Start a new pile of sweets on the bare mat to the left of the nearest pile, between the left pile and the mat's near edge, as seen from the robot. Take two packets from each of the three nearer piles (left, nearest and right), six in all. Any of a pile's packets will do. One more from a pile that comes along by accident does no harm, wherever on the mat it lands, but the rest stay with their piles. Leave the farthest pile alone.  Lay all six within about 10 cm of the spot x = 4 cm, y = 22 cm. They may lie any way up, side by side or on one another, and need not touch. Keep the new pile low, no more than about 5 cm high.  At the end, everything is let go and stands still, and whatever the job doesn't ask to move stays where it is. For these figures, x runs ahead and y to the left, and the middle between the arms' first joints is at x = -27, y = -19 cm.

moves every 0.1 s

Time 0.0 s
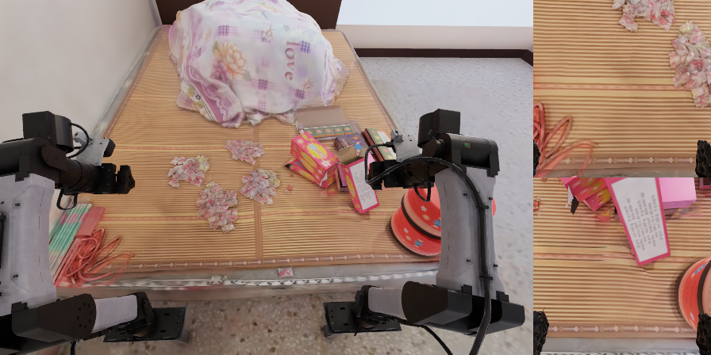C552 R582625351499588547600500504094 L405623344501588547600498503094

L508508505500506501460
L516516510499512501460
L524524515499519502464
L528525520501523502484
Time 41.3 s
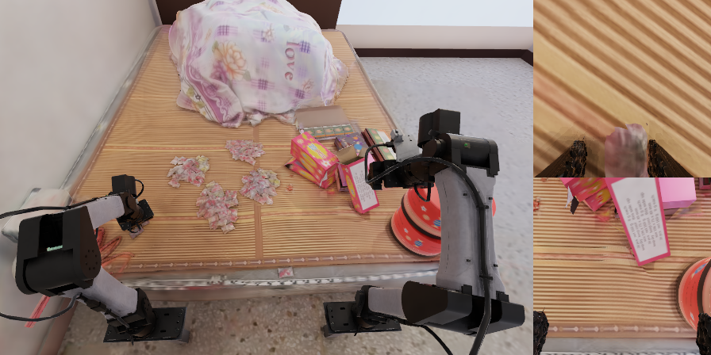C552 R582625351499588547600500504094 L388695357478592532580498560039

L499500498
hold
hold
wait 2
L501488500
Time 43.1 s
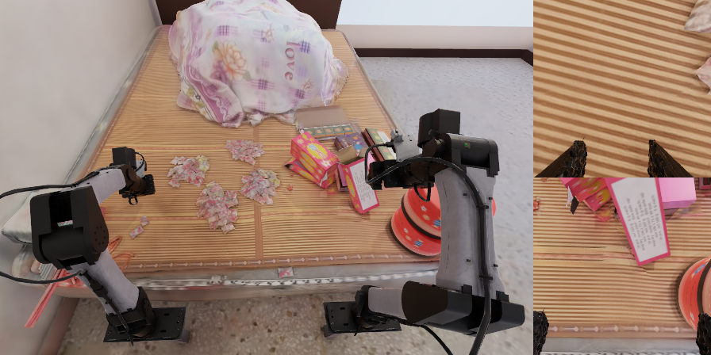C552 R582625351499588547600500504094 L390685384488589544597501525039

L519488558514522498500
L521488558514523497500
L520488555514522497500
L521488556514523497500
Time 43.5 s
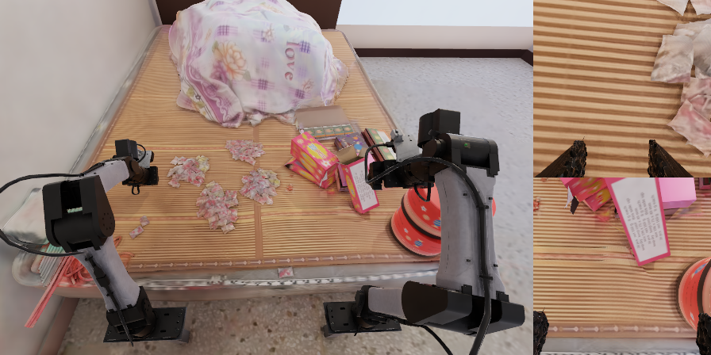C552 R582625351499588547600500504094 L392685397497586551600499508039

L522488556514524497500
L521487554514522496500
L522488551513522496500
L523489547512522495500
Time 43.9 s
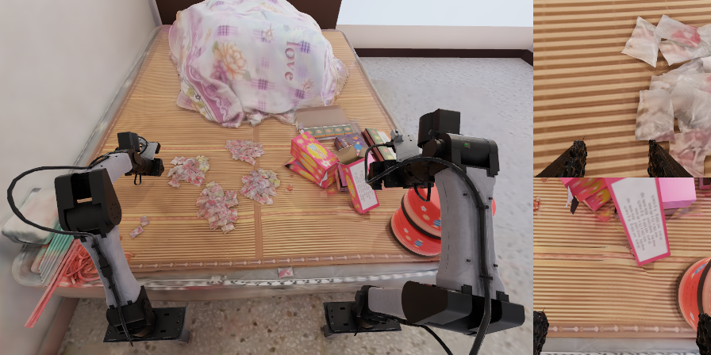C552 R582625351499588547600500504094 L394685412507582557600498490039

L522489543511521495500
L521492533508518495500
L521494524506516495500
L521496519504514495500
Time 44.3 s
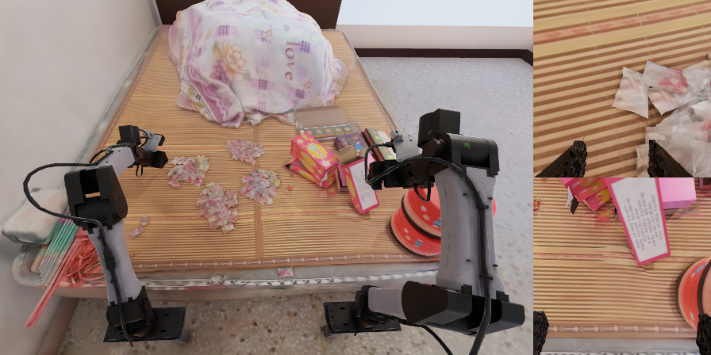C552 R582625351499588547600500504094 L395684421515578561598499478039

L520496516504512495500
L518497514503511495500
L517497512503510495500
L517496513503510495500
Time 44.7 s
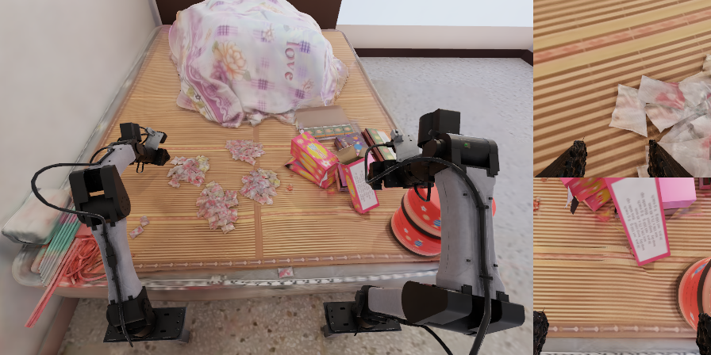C552 R582625351499588547600500504094 L396684426520576562596498471039

L518497512503510495500
L518497512503509495500
L517497508502508495500
L516497506502507495500
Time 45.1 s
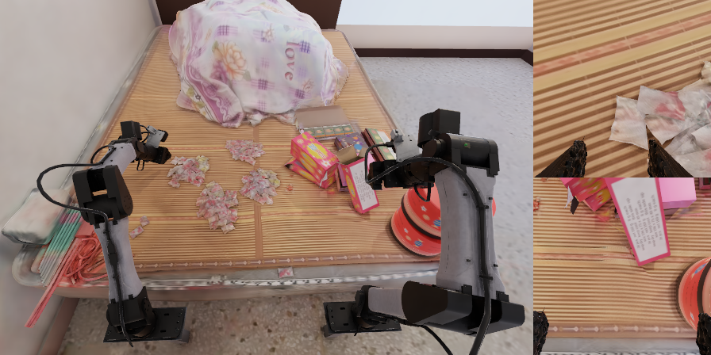C552 R582625351499588547600500504094 L397684428523576561594498467039

L515497504502506495500
L515496504502505495500
L515496504502505495500
L514496504502505496500
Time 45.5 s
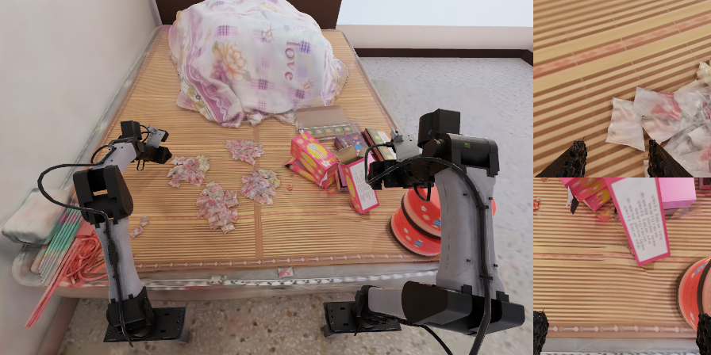C552 R582625351499588547600500504094 L398684428525575561594497465039

L511497503502504496500
L508498502501503497500
L506499501
L504499501
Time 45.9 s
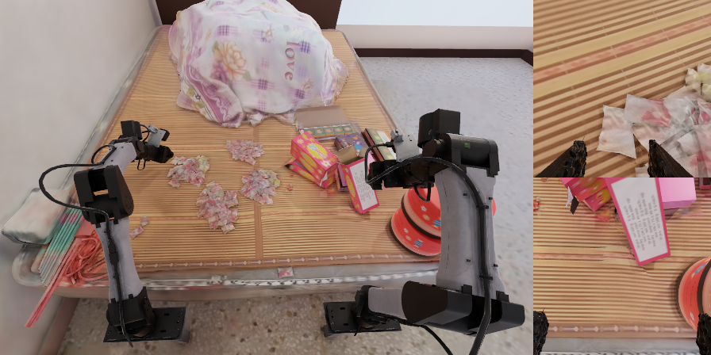C552 R582625351499588547600500504094 L400683429529573561593495463039

L502500500
hold
hold
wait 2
L499505504498498503500
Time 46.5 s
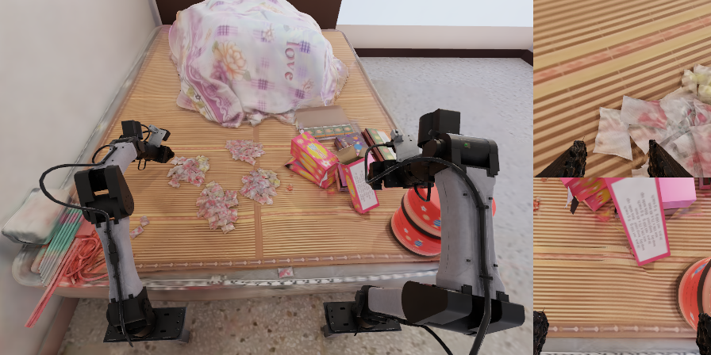C552 R582625351499588547600500504094 L401683429530573561592494462039

L498510508497496505500
L497517511495493507500
L496525510492491509500
L494528505492491507500
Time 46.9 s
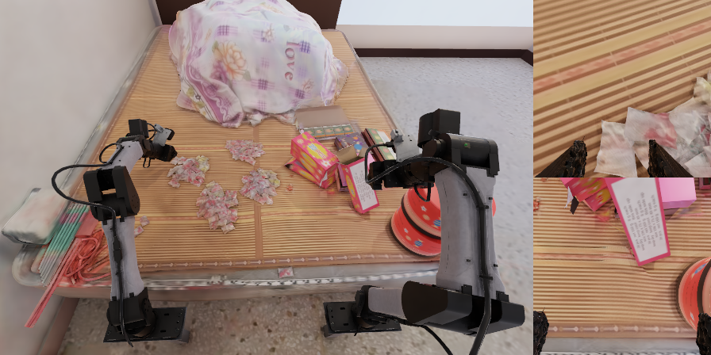C552 R582625351499588547600500504094 L402687434525576560593498464039

L492528500492492505500
L490524496492493503500
L490517497494494503500
L491510498496495502500
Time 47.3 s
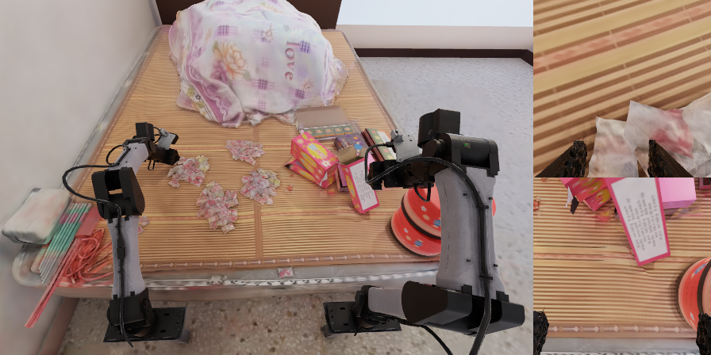C552 R582625351499588547600500504094 L402694433522580556594498466039

L491505497498495502500
L492503498498495502500
L493503499499495502500
L492503499499495501500
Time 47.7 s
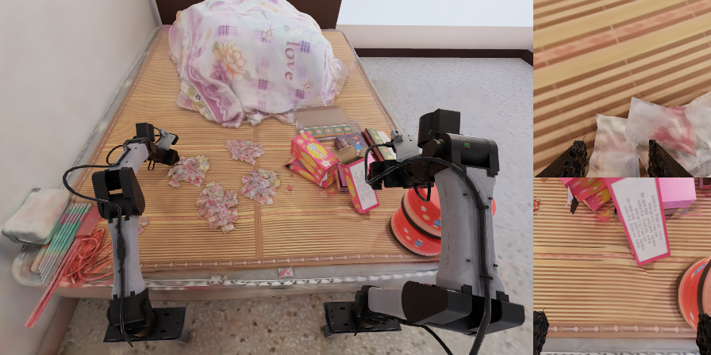C552 R582625351499588547600500504094 L402694433521581555594498466039

L492503499499496501500
L494503499499497501500
L497503499
L498507498498498501500
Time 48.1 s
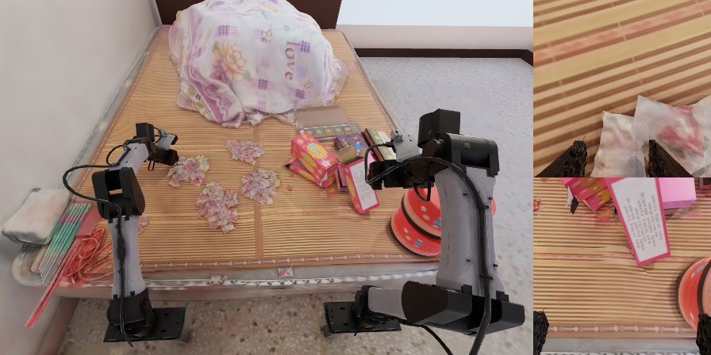C552 R582625351499588547600500504094 L401695433519581555595499469039

L499511497
L500514497497500500500
L500516497
L501511499
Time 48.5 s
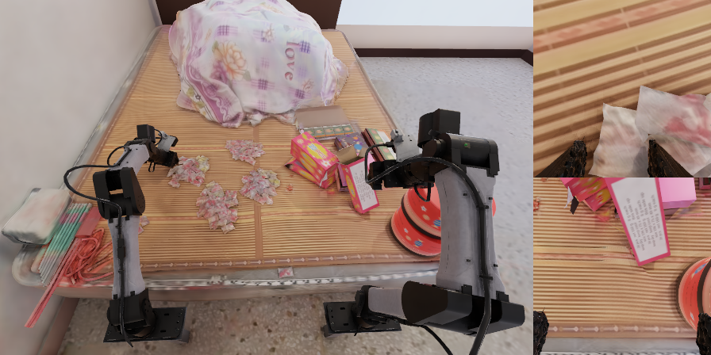C552 R582625351499588547600500504094 L400697432518582554595499470039

L501508499
L501507499499501499495
L501507499499501499495
L501507499499501499495
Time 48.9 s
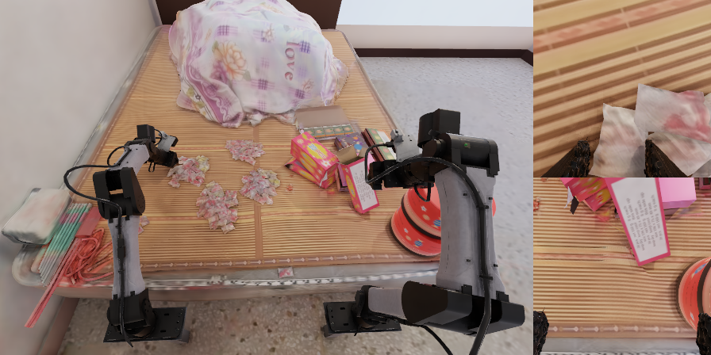C552 R582625351499588547600500504094 L400697432518582554595499470035

L501507499499501499495
L501507499499501499495
L502507499499501499495
L501507499499501499495
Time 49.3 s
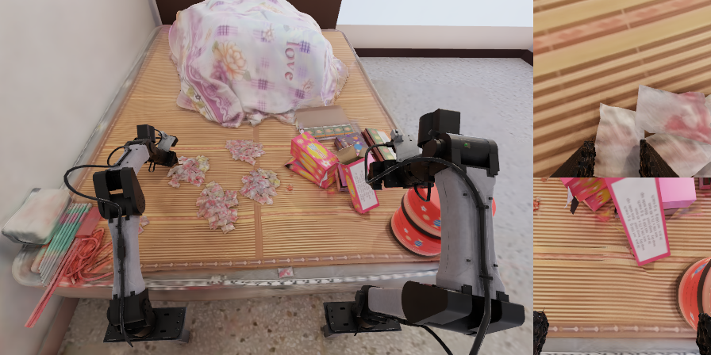C552 R582625351499588547600500504094 L400697433518582554595499470028

L501507499499501499495
L502507498499501499495
L502506498498501499495
L502506498498500499495
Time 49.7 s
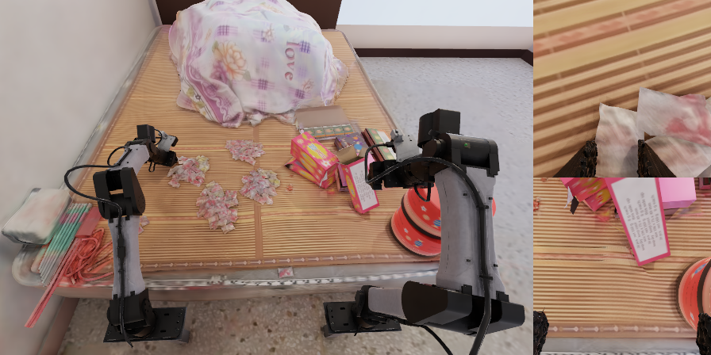C552 R582625351499588547600500504094 L400697433518582555595499470027

L501502498499500499508
L501497497499500500500
L501489499501500500500
L501481500502500500500
L500472501504500501500
L500462502506500501500
L500457503507500501500
L500451504508500501500
L500449504508500502500
L500447504509500502500
L500447504509500502500
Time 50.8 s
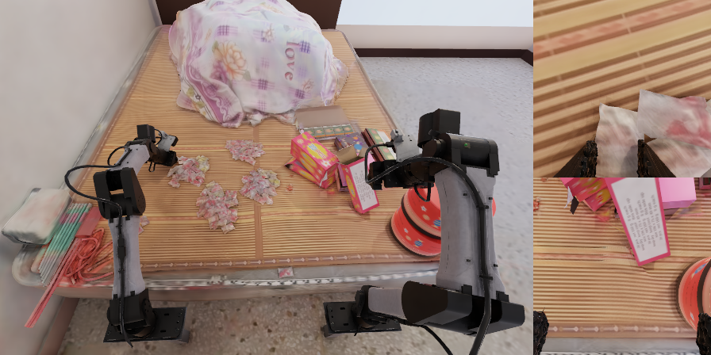C552 R582625351499588547600500504094 L400697433518582555595499470027

L500447504509500502500
L500447505509500502500
L499447505509500502500
L499449506509500502500
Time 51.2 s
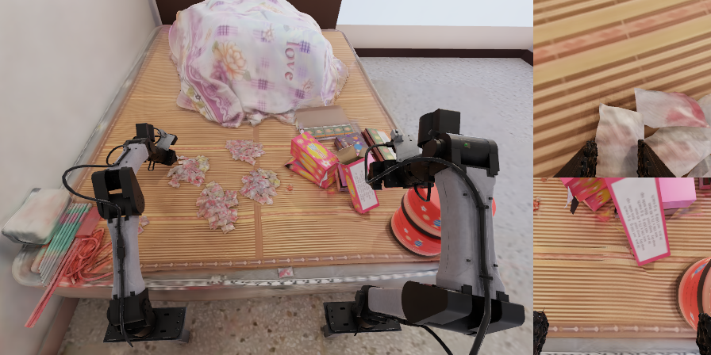C552 R582625351499588547600500504094 L400693433518581556595500470027

L499456505508500501500
L500469503505500501500
L500485501
hold
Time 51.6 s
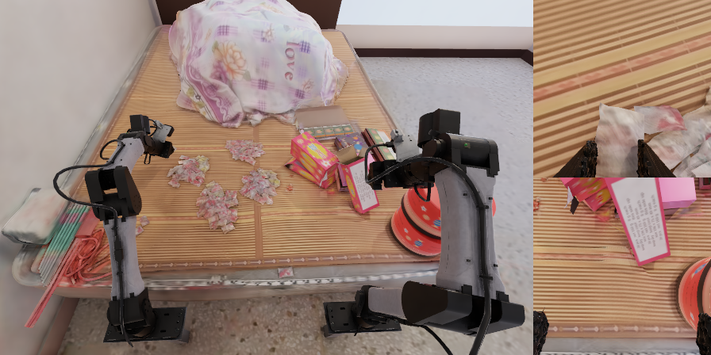C552 R582625351499588547600500504094 L400683434517577561595503470027

L499504499
L500504500
L500503501
L500503501
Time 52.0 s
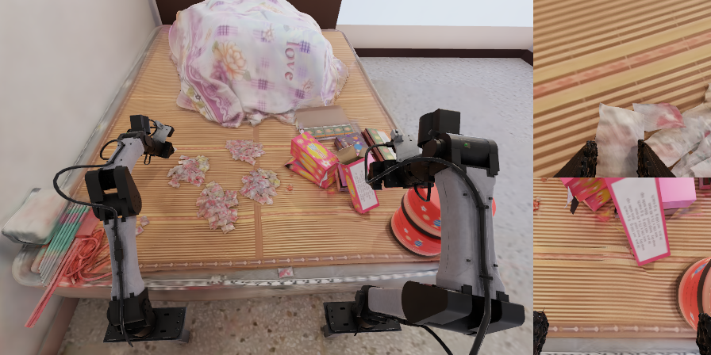C552 R582625351499588547600500504094 L400683434517578561595503470027

L499502501
L500502502
L499502502
L500502502
L499502501
L500504501
L500504501
L500504501
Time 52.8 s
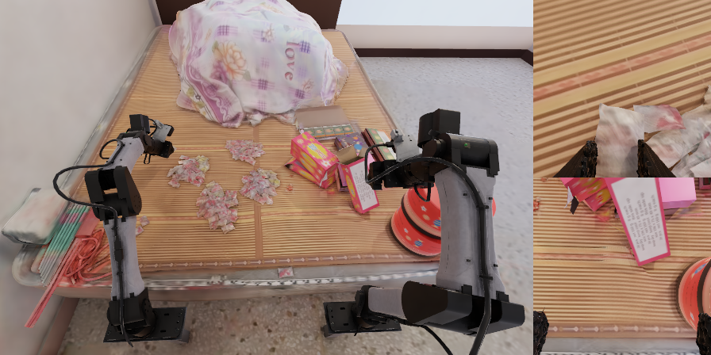C552 R582625351499588547600500504094 L400682434517577561595503470027

L500504500
L500506499
L500507499
L500507499
L499505487
L498502476497500501500
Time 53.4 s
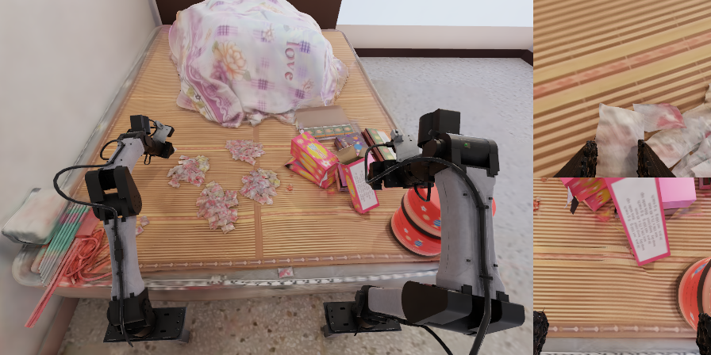C552 R582625351499588547600500504094 L401686432518579559595501470027

L498498463497499501500
L494474463502499502500
L490454467507499504500
L487449471509499505500
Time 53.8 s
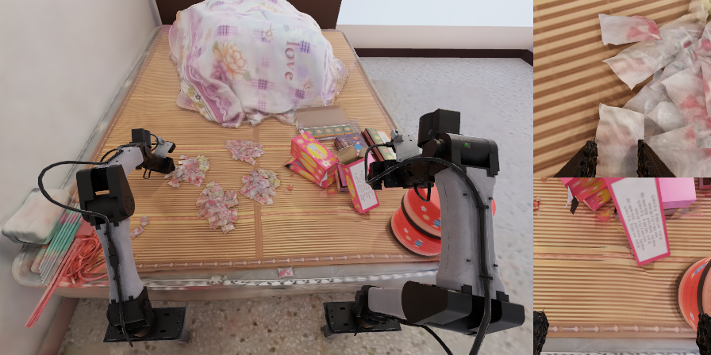C552 R582625351499588547600500504094 L402691416519585549595496470027

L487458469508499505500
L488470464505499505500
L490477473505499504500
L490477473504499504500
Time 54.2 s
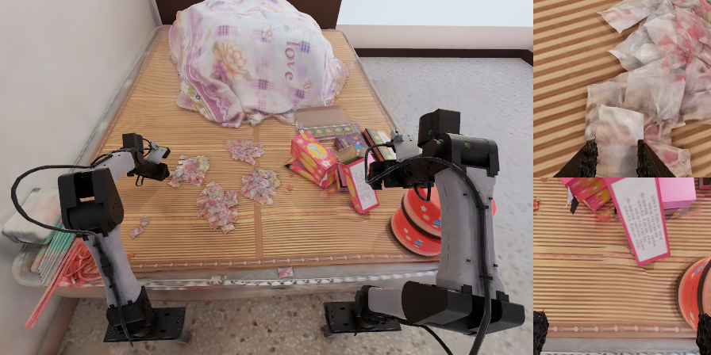C552 R582625351499588547600500504094 L401688405518586547596496471026

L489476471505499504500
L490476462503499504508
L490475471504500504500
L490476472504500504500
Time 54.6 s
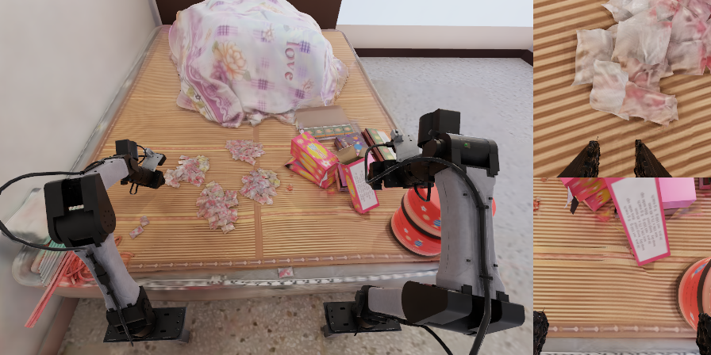C552 R582625351499588547600500504094 L400686394517587546596496472024

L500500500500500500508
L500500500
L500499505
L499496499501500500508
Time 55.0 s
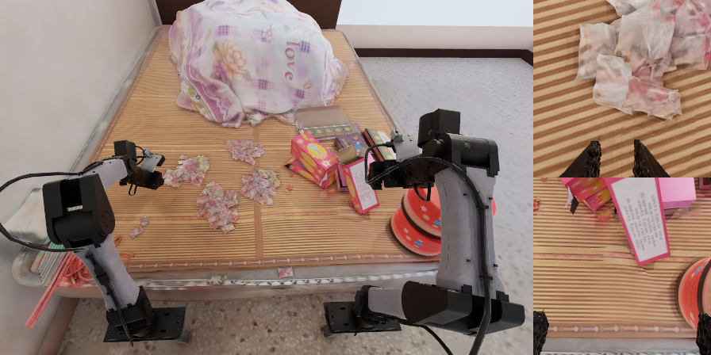C552 R582625351499588547600500504094 L399687394517588545596496472022

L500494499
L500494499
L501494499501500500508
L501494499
